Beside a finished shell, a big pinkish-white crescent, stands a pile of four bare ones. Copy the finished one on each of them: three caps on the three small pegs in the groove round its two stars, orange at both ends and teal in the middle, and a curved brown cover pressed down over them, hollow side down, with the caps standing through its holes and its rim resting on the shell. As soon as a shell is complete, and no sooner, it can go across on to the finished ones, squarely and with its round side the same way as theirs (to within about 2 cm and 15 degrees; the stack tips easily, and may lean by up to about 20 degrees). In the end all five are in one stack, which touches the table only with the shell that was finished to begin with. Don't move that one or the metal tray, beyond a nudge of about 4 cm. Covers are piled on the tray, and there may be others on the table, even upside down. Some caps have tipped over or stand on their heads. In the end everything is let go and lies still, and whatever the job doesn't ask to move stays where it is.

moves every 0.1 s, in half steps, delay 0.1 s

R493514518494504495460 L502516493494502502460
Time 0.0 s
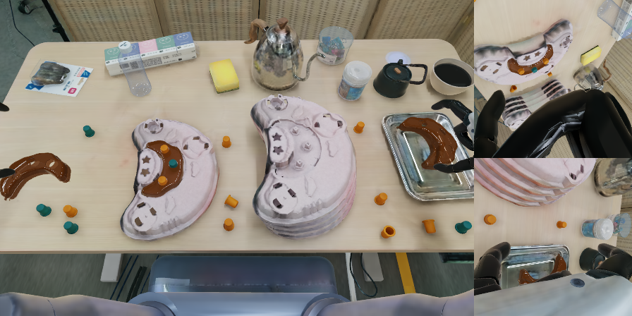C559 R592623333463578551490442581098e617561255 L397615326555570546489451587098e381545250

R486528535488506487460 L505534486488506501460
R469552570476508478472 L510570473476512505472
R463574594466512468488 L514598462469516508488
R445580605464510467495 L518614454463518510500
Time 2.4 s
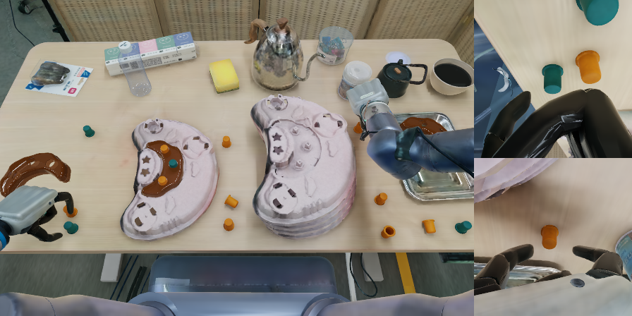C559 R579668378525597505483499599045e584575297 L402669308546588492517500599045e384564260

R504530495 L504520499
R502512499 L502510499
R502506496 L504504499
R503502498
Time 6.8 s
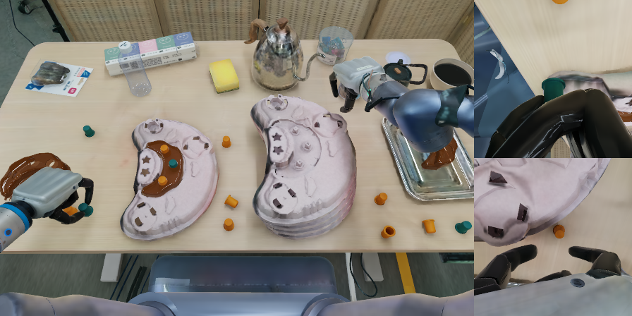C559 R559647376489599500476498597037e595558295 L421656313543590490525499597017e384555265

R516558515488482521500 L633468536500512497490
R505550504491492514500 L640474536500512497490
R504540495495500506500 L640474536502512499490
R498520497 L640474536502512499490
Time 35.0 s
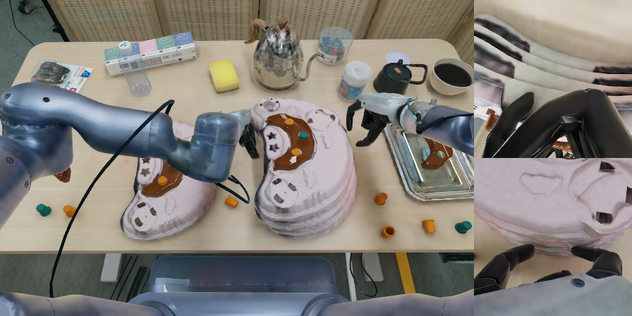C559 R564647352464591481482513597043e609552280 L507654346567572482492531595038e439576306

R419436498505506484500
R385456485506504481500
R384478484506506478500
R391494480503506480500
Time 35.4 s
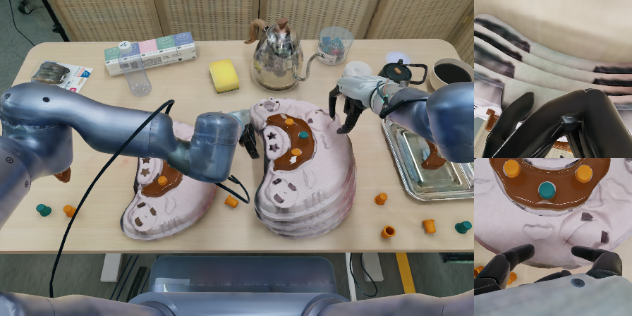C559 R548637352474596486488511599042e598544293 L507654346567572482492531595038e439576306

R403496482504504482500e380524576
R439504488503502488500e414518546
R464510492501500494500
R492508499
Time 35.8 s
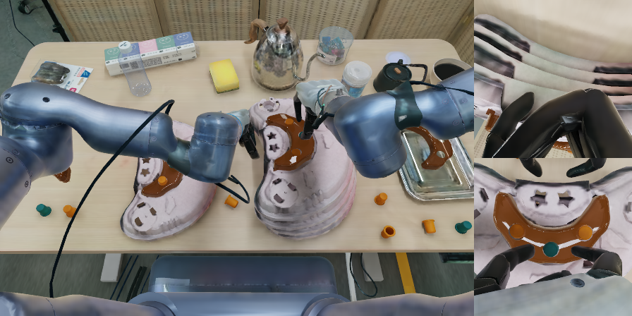C559 R532637349484598489492510599042e579548307 L507654346567572482492531595038e439576306

R494502499
hold
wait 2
R500504500
R500510500
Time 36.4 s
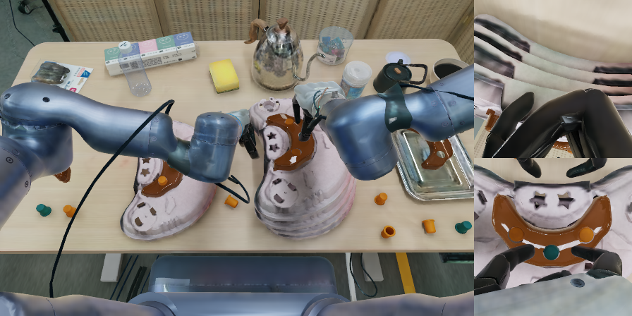C559 R531638349485598489493510599042e578550307 L507654346567572482492531595038e439576306

R502514499
R503514498
R503512498
R503510498
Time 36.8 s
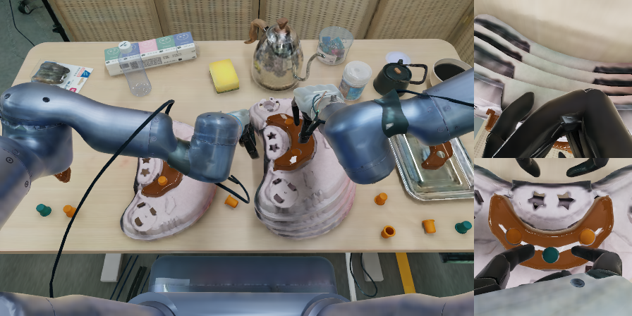C559 R532640349485598489493510599042e577551307 L507654346567572482492531595038e439576306

R502510499
R502508499
R502506499
R502504499
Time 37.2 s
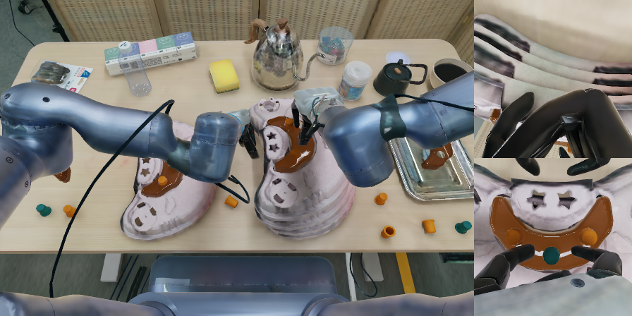C559 R532641348485598489493510599042e577553307 L507654346567572482492531595038e439576306

R502504499
R502504499
R503504500
hold
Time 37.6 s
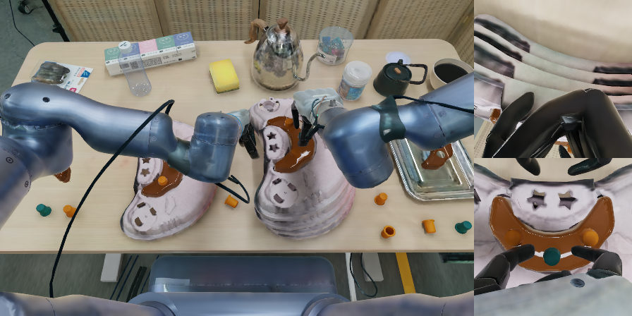C559 R532642348485598489493510599042e577553307 L507654346567572482492531595038e439576306

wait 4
R506484501
R510468503
R547464510500496510500
R581472515499492518500
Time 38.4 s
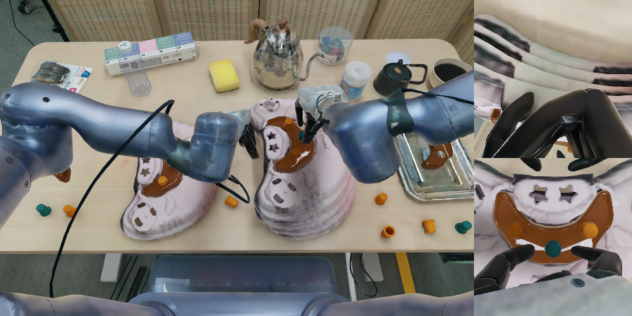C559 R534639349483598488492511599042e581549305 L507654346567572482492531595038e439576306

R619488514497494517500
R620496511496492518500
R619512510495494516500
R612522510495494516500
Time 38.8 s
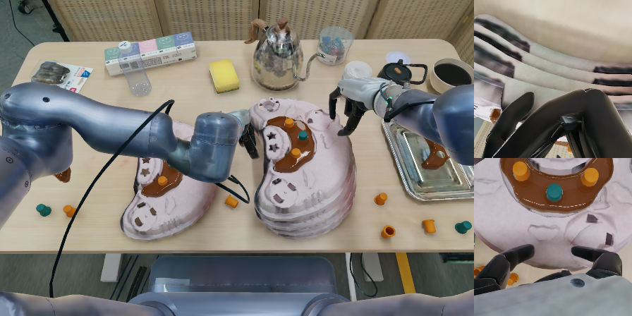C559 R554637351470594484485512598042e602542289 L507654346567572482492531595038e439576306

R562546504495496511500
R523566501498498504500
R485554496499496506500
R486534498
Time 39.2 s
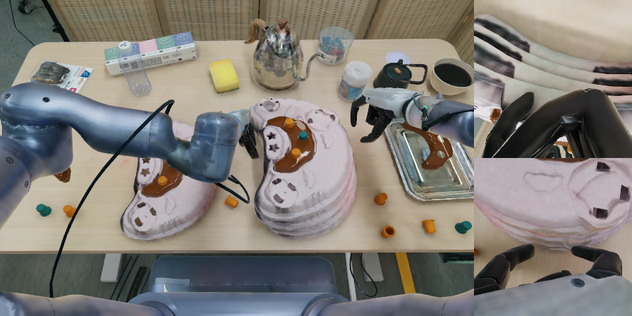C559 R565647352464591481481513597042e610550279 L507654346567572482492531595038e439576306

R492512503
R496502501
hold
hold
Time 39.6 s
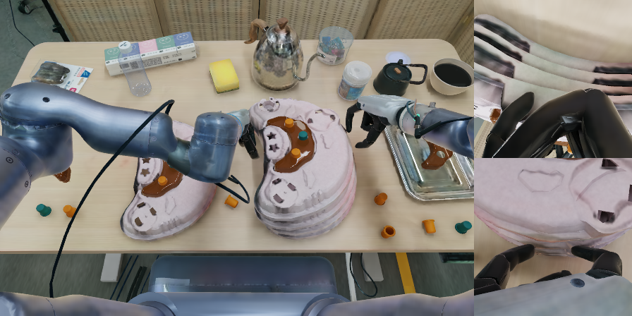C559 R564650352463591481481513597042e610554279 L507654346567572482492531595038e439576306

R497498502
R497498502
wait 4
R493500500 L506498501
R486500501 L513496501
R478502497498498501500 L519494499500502497500
R475502493497498502500 L521494495
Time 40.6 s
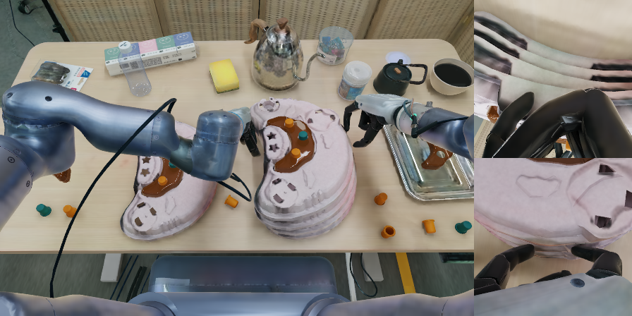C559 R563650352464591482481512597042e609554280 L508653347567572483492530595038e440576306

R472502489496496505500 L521494495501502494500
R464502484496494508500 L528490494501504492500
R465500486496494508500 L527490493500504493500
R467500485495496506500 L527488493500506493500
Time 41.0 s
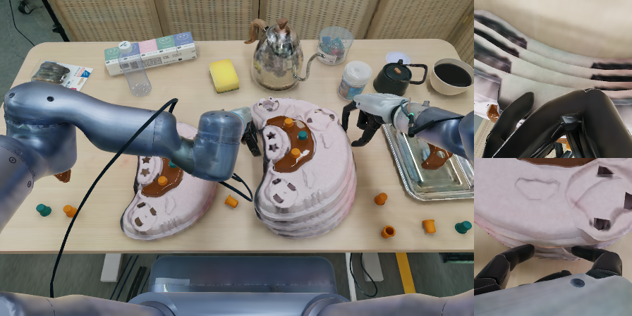C559 R562650353464592482481512598042e609554281 L508653347567572483492530595038e441576306

R465494486495496506500 L525484494500504493500
R465488486498494507500 L525478494500504493500
R465478489498494507500 L525468494500504493500e500478510
R463470490496494508500 L524462495500506493500
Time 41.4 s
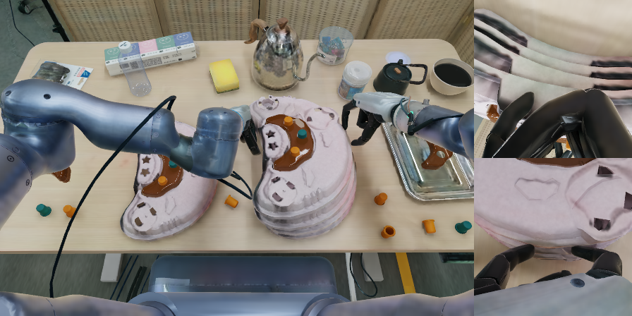C559 R562648353464592482482512598042e609552282 L507651347567572483492530595039e440574307

R461466491495494506500 L522458496500506493500
R462466488495494506500 L522458493500504493500
R463470487498494507500 L522462493500504493500
R463476487498494507500 L525468494500504493500
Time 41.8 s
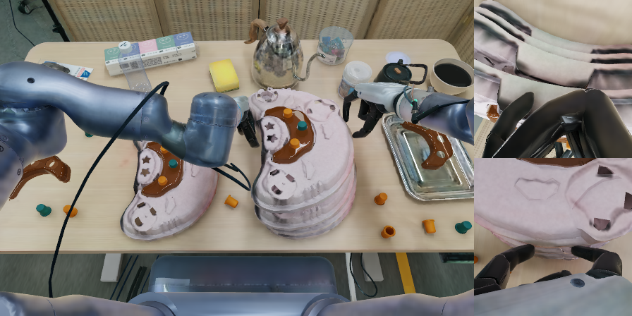C559 R561642354464592481482513598042e608546283 L506645348567572483492530595039e439570308

R466486488496494508500 L525478494500504493500
R468494486496494508500 L527486493500506493500
R467500485496494508500 L528490491500506493500
R468500484496494508500 L528490491500504493500
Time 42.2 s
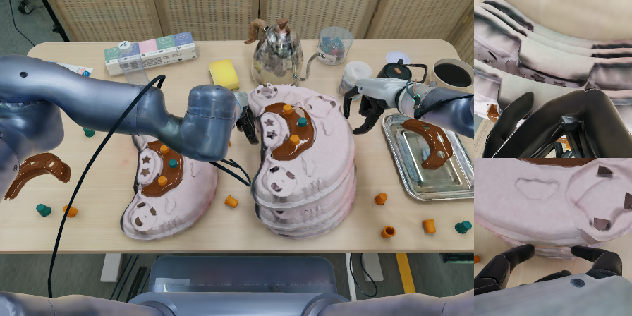C559 R560640354464592482482512598042e608543283 L506643348567572483492530595039e438568309

R468500484495494506500 L528490491500504493500
R468502484495494506500 L528490491500504493500
R467500485496494508500 L527492493500504493500
R468500486496494508500 L528490491500504493500
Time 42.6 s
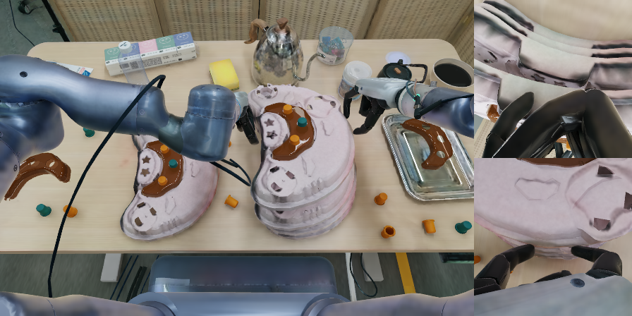C559 R560640354464592482482512598042e608543283 L506643348567572483492530595039e438568309

R468502484496494508500 L528490491500504493500
R468502484495494506500 L528490491500504493500
R468502484495496506500 L527492493500504493500
R468500486496494508500 L527492493501506492500
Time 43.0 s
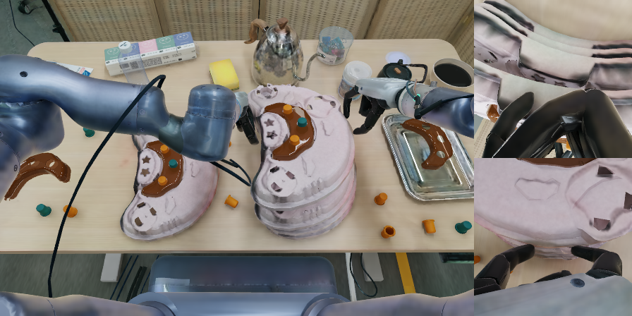C559 R560640354464592482482513598042e608543283 L506643348567572483492530595039e438568309

R468500486498494507500 L528490491501506492500
R469500485496494508500 L530490493500504493500
R469502485495496506500 L528490494500504493500
R468502484495496506500 L527490493500504493500
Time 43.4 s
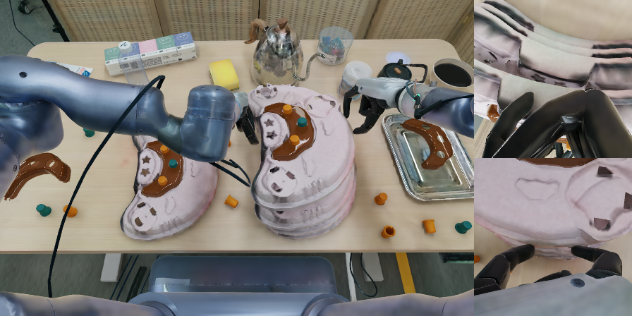C559 R560640354464592482482512598042e608543283 L506643348567572483492530595039e438568309

R468500486498494507500 L528490491500504493500
R468498486498494507500 L528490491500504493500
R468500484496494508500 L528492491500506493500
R468500484496494508500 L528492491500506493500
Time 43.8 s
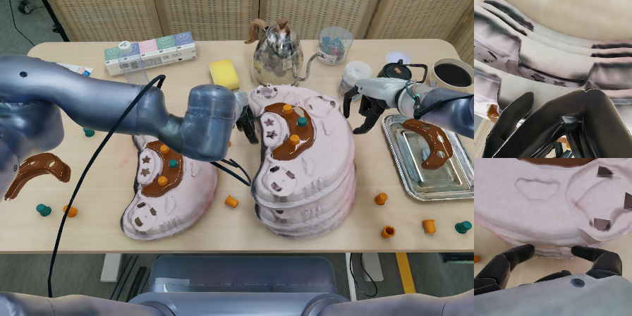C559 R560640354464592482482512598042e608543283 L506643348567572483492530595039e438568309

R468500484495494506500 L528492491500504493500
R467500485495494506500 L527492493500504493500
R468500486496494508500 L527492493500504493500
R468500486496494508500 L528492491500504493500
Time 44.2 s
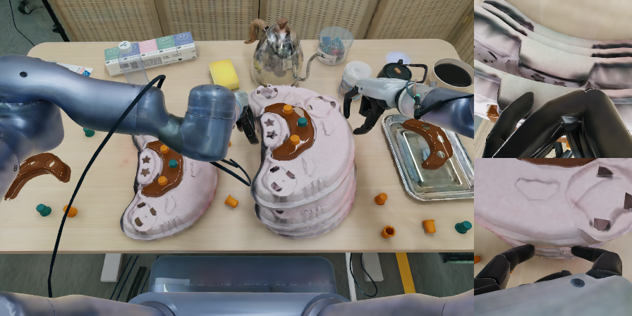C559 R560640354464592482482512598042e608543283 L506643348567572483492530595039e438568309

R468500486496494508500 L528492491500504493500
R468502484495494506500 L527490493500504493500
R468502484495494506500 L527490493500506493500
R468500486496494508500 L527490493500506493500
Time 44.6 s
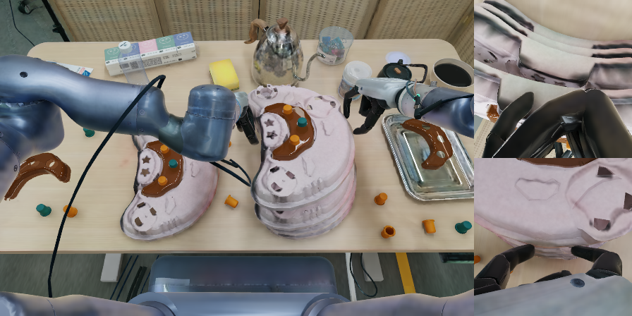C559 R560640354464592482482513598042e608543283 L506643348567572483492530595039e438568309

R468500486498494507500 L528490491501504492500
R469500485496496508500 L528492491501504492500
R468502484496496508500 L527492493500506493500
R468502484495494506500 L527492493500506493500
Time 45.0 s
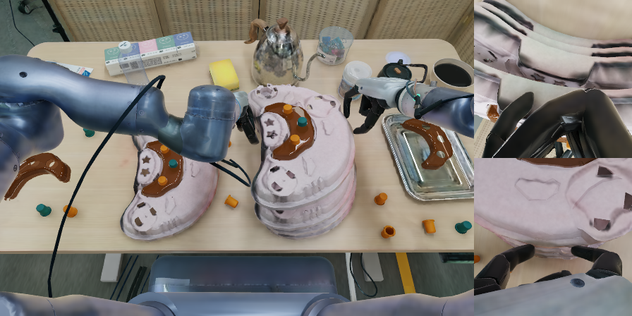C559 R560640354464592482482512598042e608543283 L506643348567572483492529595039e438568309

R467500485495494506500 L527492493500504493500
R468500486496494508500 L527492493500504493500
R468500486498494507500 L527492493500504493500
R468500486496494508500 L527492493500504493500
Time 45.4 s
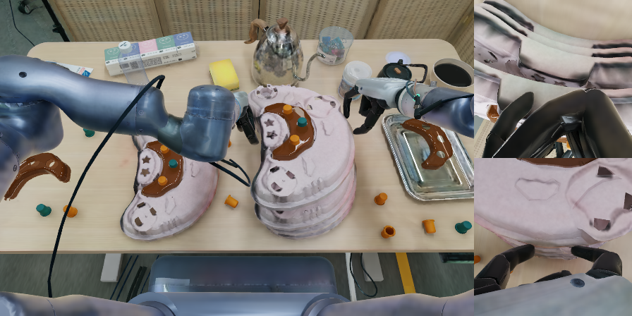C559 R560640354464592482482512598042e608543283 L506643348567572483492530595039e438568309

R469502485496496508500 L528492491500504493500
R468502484495496506500 L528492491500504493500
R458502484496494508500 L518490491500504493500
R449500485496494508500 L510490490501504494500
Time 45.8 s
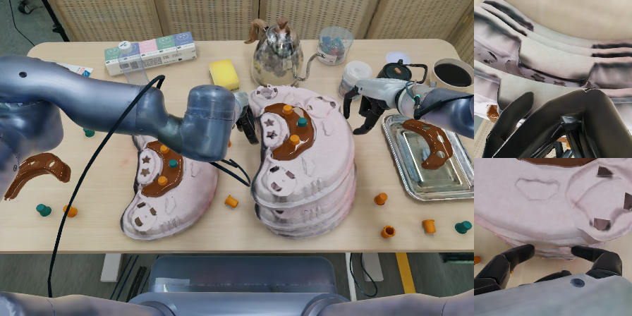C559 R560640354464592482482513598042e607544283 L506643348567572483492530595039e437568309

R425500483497494510500 L486490491502504496500
R407502481498494511500 L467490489502506496500
R383504479499494513500 L441490491503504498500
R370506479499494513500 L430488489504504499500
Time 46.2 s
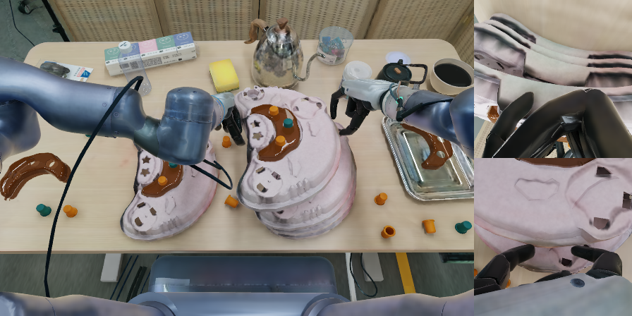C559 R551640353462591483482511598042e604546287 L496642347566573484492529595039e429567307

R363504476499494513500 L423488490504504499500
R362504475499494513500 L423488490504506499500
R361506476499494513500 L423490490503506500500
R362504477501494512500e422542550 L423492490502506499500
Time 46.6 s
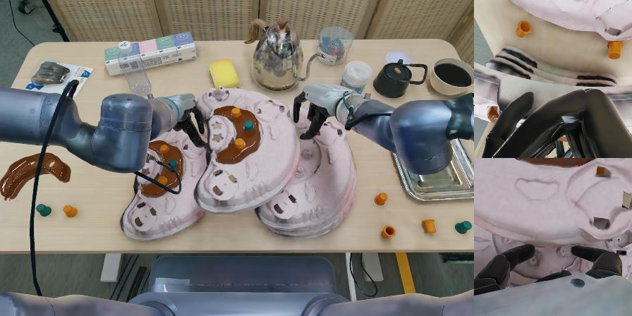C559 R530642352458590485482508598042e595555296 L475641346562577486490526596039e412563301

R363512479501494512500e416548544 L425500488503506498500
R366520479501492512500 L429508488503506498500
R370532479499494513500 L433518487503506498500
R371536480501494512500 L435526489503506498500
